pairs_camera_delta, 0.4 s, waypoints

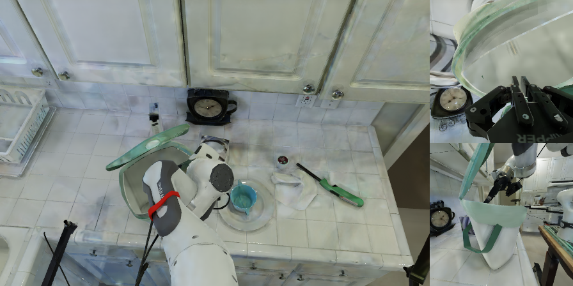R -137 88 1058, -45 1 89, -88 16 -45, 13. Camera 1136, 0 -58 -81

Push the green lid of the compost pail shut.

position x=+10 y=-26 z=-56 rotation rx=-7.4 ry=+1.8 rz=+13.3 grip=+1
